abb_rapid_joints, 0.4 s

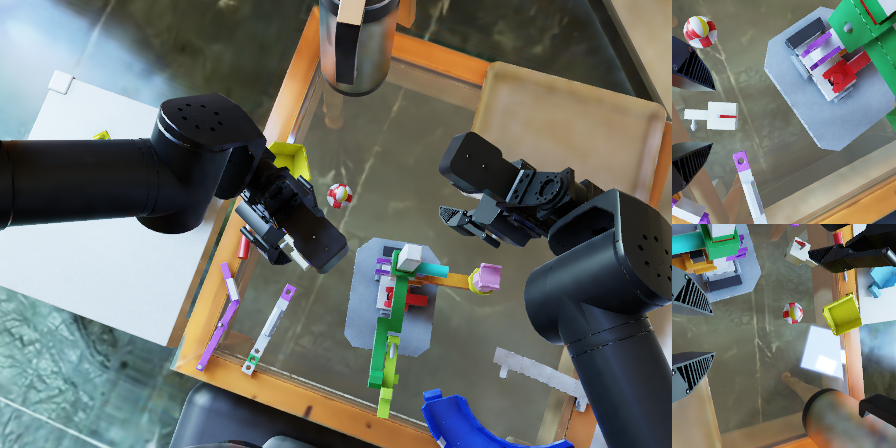R joints -18 -21 41 -85 28 34 59, 417 -66 172, 11 43 -90, 99 -15 5, 31. L joints -45 35 -94 -77 -10 12 -46, 314 120 85, -13 -22 -97, -88 48 1, 44. Camera 172 16 1086, 18 6 -98, 31 -95 0
T_ROB_R: MoveAbsJ [-18.4,-20.7,40.7,-85.5,27.7,33.7,59.0], vmax, fine, tool0;
T_ROB_R: g_MoveTo 30.5;
T_ROB_L: MoveAbsJ [-45.5,34.7,-94.5,-76.6,-9.5,12.5,-45.9], vmax, fine, tool0;
T_ROB_L: g_MoveTo 44.4;

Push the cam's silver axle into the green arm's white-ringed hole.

T_ROB_R: MoveAbsJ [-17.4,-14.8,31.6,-77.1,12.7,46.2,36.4], vmax, fine, tool0;
T_ROB_R: g_MoveTo 30.7;
T_ROB_L: g_MoveTo 45.5;
